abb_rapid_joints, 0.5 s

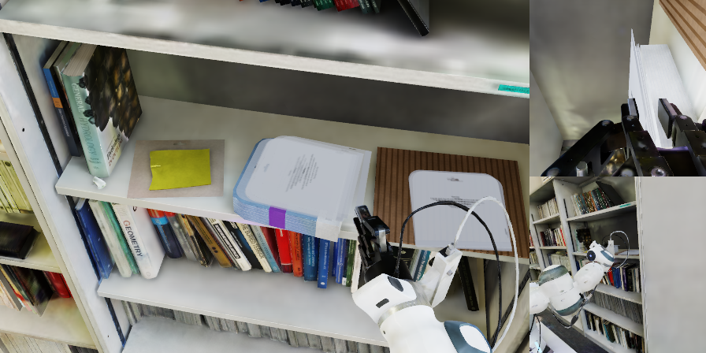R joints 89 -81 -84 -111 -130 178 -37, 696 -105 500, 95 30 0, -1 1 -100, 23. Camera -5 -4 1354, 68 7 -73, 9 -100 -1
MoveAbsJ [88.7,-80.6,-83.8,-110.9,-129.6,177.5,-37.3], vmax, fine, tool0;
g_MoveTo 22.8;

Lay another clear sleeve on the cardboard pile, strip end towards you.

MoveAbsJ [89.2,-79.8,-84.0,-110.2,-129.8,177.9,-36.8], vmax, fine, tool0;
g_MoveTo 23.6;
